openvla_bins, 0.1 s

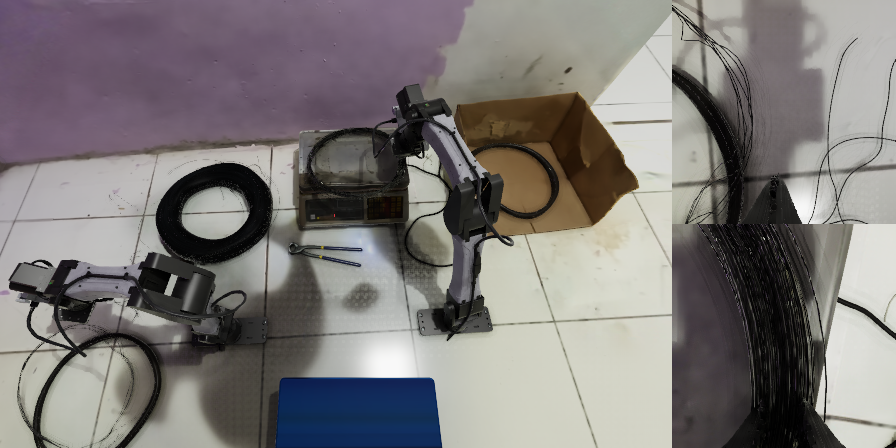R 197 -211 1038, -5 17 98, 98 -18 8, 15. L -626 203 856, -49 40 78, 5 -88 48, 0. Camera 992, 0 -46 -89

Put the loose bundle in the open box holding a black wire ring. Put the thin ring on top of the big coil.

128 128 128 128 128 128 0 122 137 134 128 124 122 52
